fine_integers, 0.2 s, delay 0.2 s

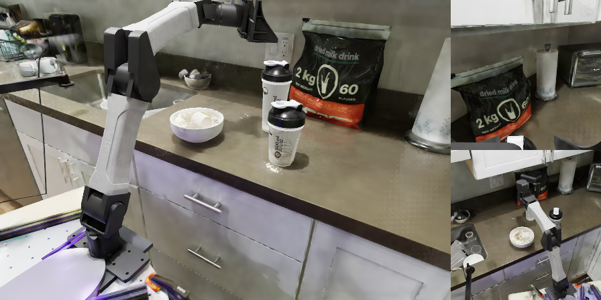R 552 -94 299, 65 -75 -10, -76 -65 -6, 74. Camera -235 -456 427, 73 47 -50, 55 -84 1
55192,-9378,29867,18027,-8844,16725,7400

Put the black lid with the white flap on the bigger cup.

55451,-9347,29514,18112,-8757,16627,7382
